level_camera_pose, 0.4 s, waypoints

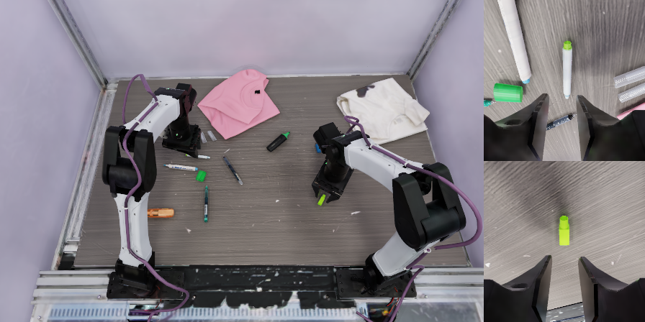R 210 917 400, 5 100 7, 85 0 -53, 30. L -181 919 561, -9 100 1, 16 1 99, 29. Camera 966, -3 87 49, 100 3 0
R552729350505600507585500447030 L455730390491600501516501599029

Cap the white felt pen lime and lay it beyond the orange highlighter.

R552735352504600508585501448030 L455736392492600502516499599028
